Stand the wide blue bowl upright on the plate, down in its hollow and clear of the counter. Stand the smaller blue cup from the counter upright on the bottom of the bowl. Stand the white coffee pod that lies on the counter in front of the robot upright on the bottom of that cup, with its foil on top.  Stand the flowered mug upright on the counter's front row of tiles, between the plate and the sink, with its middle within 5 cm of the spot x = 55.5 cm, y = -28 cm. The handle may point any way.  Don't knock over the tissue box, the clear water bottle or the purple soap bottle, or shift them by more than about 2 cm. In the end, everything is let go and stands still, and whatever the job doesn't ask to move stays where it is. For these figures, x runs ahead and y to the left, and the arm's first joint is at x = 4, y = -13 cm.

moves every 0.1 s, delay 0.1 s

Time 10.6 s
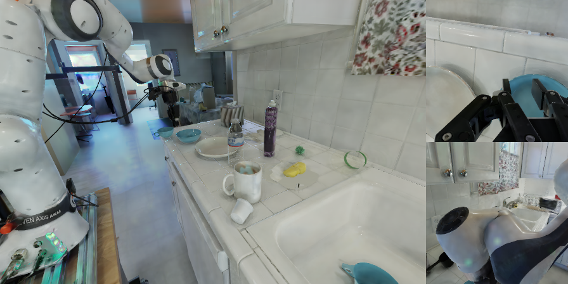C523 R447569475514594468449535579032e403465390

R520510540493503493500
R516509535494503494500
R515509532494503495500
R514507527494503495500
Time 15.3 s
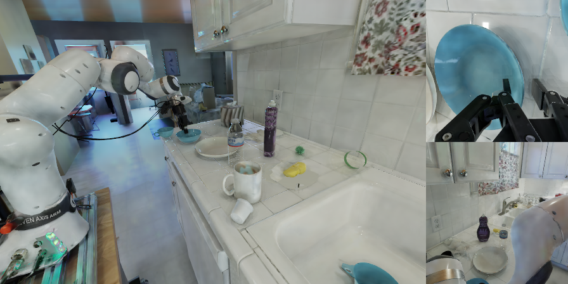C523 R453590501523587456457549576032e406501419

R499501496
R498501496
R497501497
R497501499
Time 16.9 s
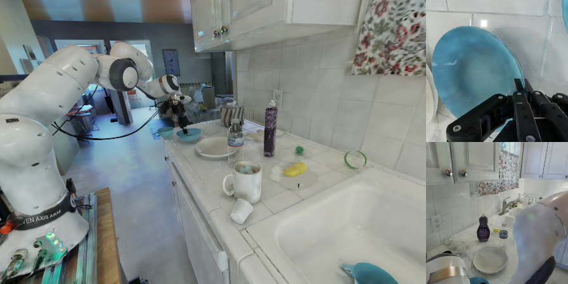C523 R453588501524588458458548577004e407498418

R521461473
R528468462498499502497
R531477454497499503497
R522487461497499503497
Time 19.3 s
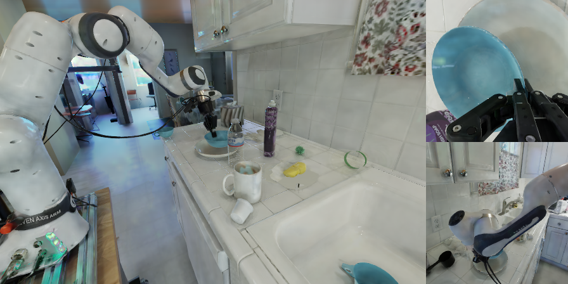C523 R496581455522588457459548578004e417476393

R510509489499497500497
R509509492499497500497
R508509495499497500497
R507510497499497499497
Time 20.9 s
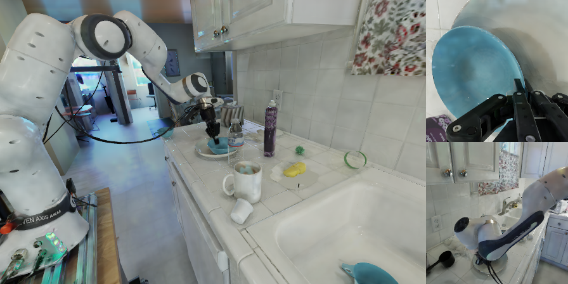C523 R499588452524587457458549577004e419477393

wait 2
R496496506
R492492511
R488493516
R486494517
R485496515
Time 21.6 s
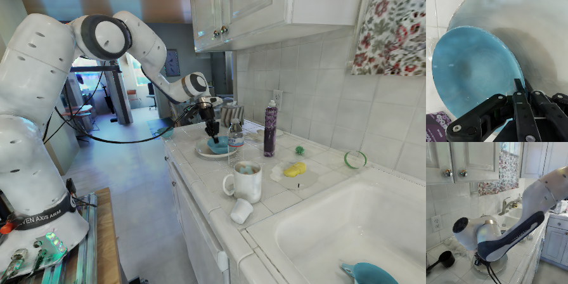C523 R498587454525587458457548576004e418477394

R486497512
R487498509499503501497
R489498506499504502497
R490501505498504502497
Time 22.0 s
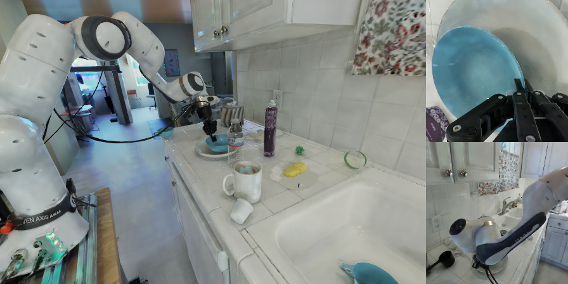C523 R495586458526588459456548576004e417478395

R490503505498504502497
R489505506498504502497
R489504505499504502497
R490502503499504502497
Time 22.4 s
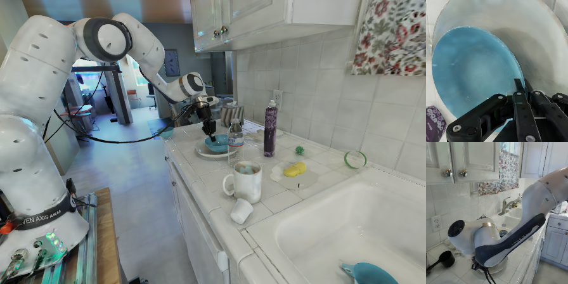C523 R494588460526588459455548575004e417478396

R492500501499504501497
R493498500499505501497
R493498500499504501497
R493498500499504501497
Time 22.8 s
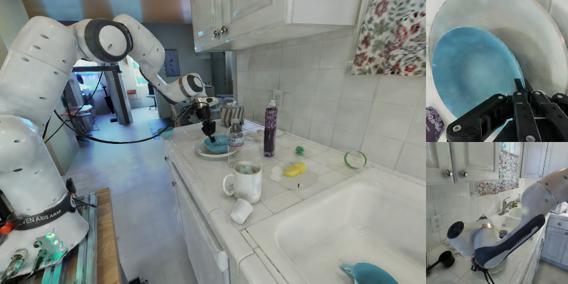C523 R494588460526588459456548575004e417479396

R493499501499504502497
R495500501499503502497
R497500501
hold
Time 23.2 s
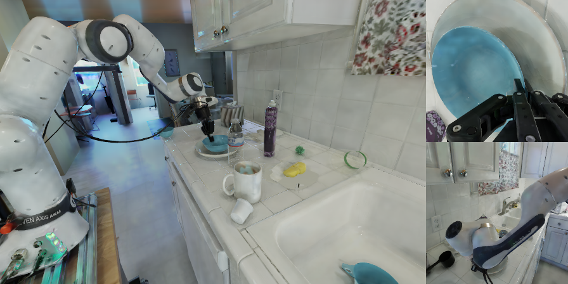C523 R492587460524587457457549576004e417479397

hold
hold
hold
hold
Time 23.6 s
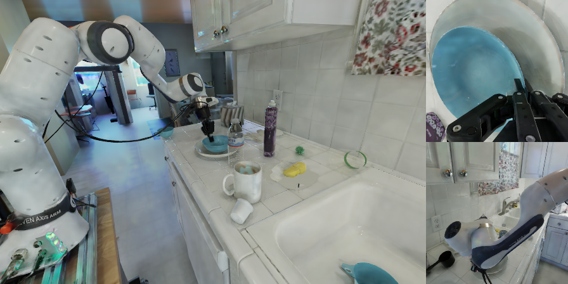C523 R492588460523587457458549576004e418480397

hold
R500500499500500500529
R500499499500499500529
R500500499500499500526
R500500499500499500517
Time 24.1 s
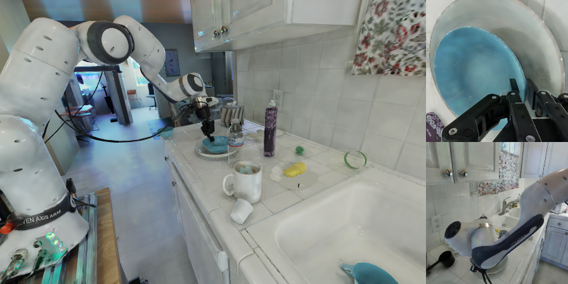C523 R492588460523587457458549576020e418480397

R498491503500499500508
R496483507
R490470515504501501500
R484460521507502502500
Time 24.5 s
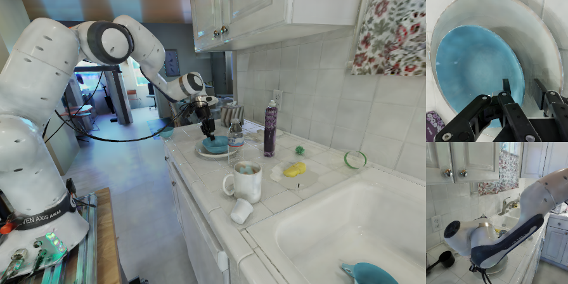C523 R492586461523587457458548577033e417479397

R473462523510503504500
R465468521512503505500
R459476519512503505500
R455485515513504505500
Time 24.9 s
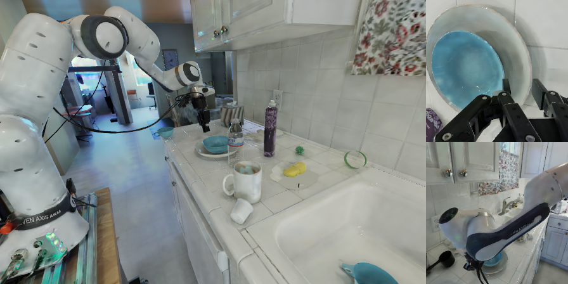C523 R485576470518592466459539583033e414476395

R454491514514505504500
R454495514515505504500
R468497507511504502500
R468498506511504502500
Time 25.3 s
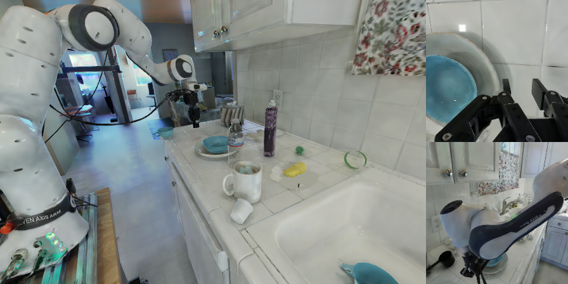C523 R471573477510597476460526588033e410471392

R465499508513505502500
R459499511515506503500
R469499505511505501500
R467498504511505501500
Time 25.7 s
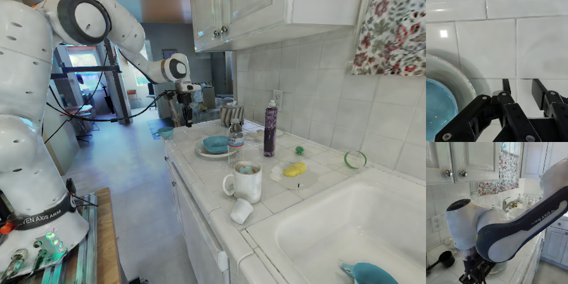C523 R460572481505599486462515591033e407467389

R465498506513505501500
R459498510515506502500
R469498504511505501500
R468498503511505501500
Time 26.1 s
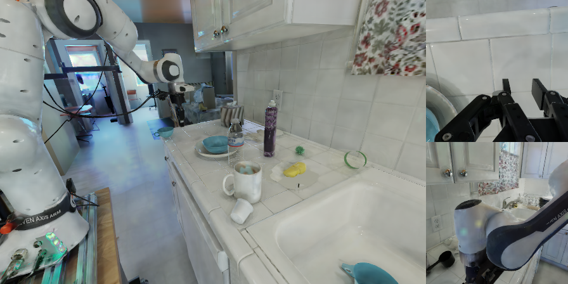C523 R450572486501600497465503594033e403463386

R466498505512506502500
R463499508514506502500
R470499504511506501500
R474499501510505500500
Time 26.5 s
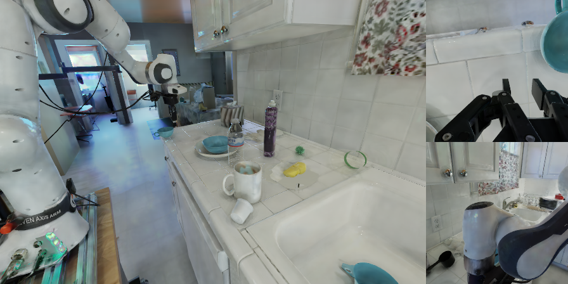C523 R439572491496600507469492595033e399461383

R479499499509505500500
R482499499508505500500
R484499499507504500500
R487499498506504499500
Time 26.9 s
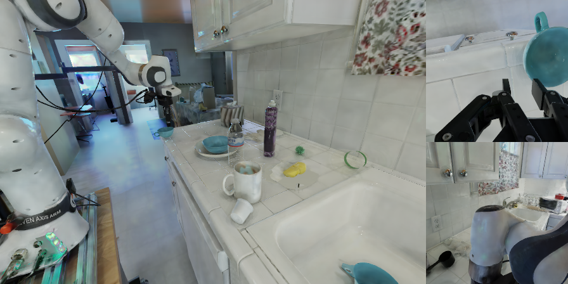C523 R431572493494599515472484595033e397459382

R490499498506504499500
R492499497505504499500
R493499497505504499500
R493499497505503499500
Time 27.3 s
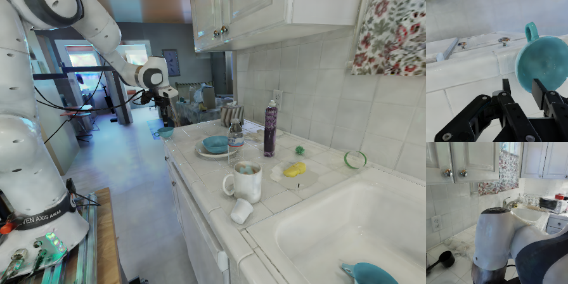C523 R427572494492598519474480594033e395458381

R493499497505503498500
R496498496504503498500
R499498494503502498500
R501498494502502498500
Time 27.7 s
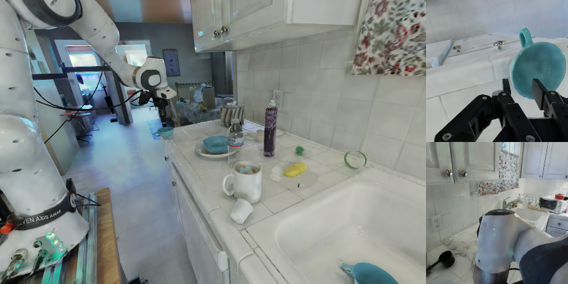C523 R425572495491597521475477594033e394458380

R502498494502502498500
R502499494502502498500
R502499494502502498500
R502499494502502498500
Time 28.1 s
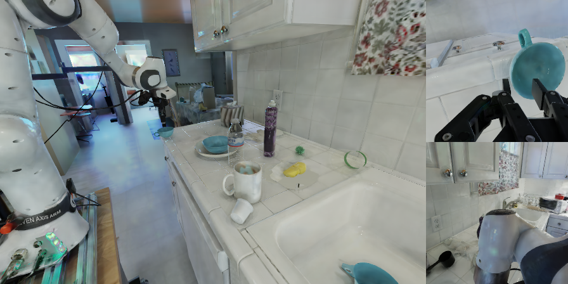C523 R425572495492597522476477594033e394458380

R502498494
R501498496
hold
hold
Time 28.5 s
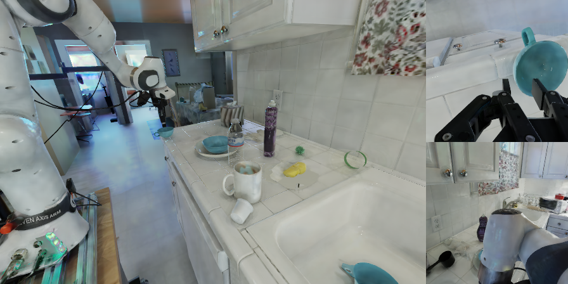C523 R425572493494597523477476594033e393457378

R500501502
R500501502
R500501502
R500501502
R500501502
R500501502
R500501502
R500501502
R499514506
R498524508
R498526509
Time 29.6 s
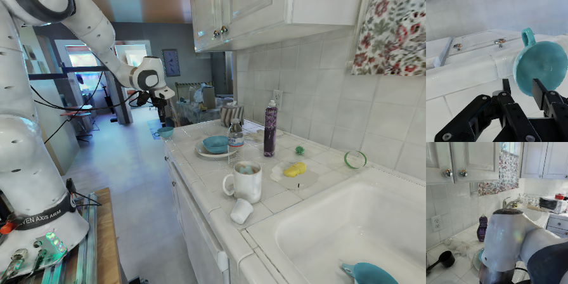C523 R425572494494597524477475594033e393457379

R498528508
R499526508
R499522507
R500519507499499498500
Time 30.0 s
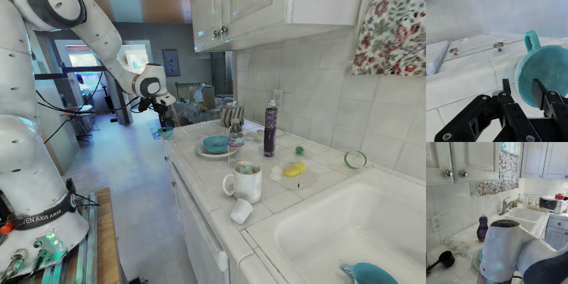C523 R424580495492597524478474594033e396459382

R501515506499498497500
R502513506499498497500
R503512505499499497500
R504511505499499497500
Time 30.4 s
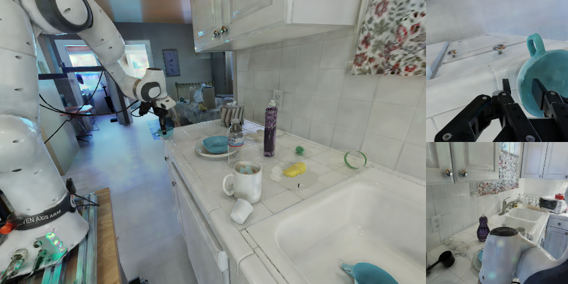C523 R423584496492597524478474594033e398461384

R504512505499499497500
R504509505499499498500
R504507504499499498500
R505504504499499498500
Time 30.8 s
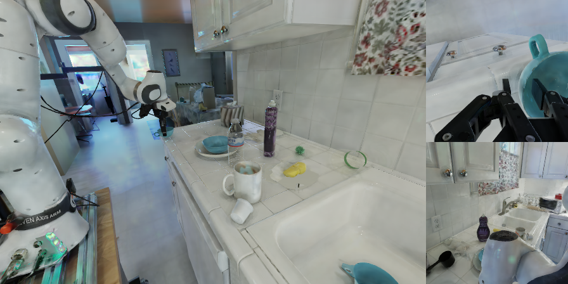C523 R423586497492597524478474594033e399462386

R505503504499499497500
R505502504499499497500
R504502504499498497500
R503502503
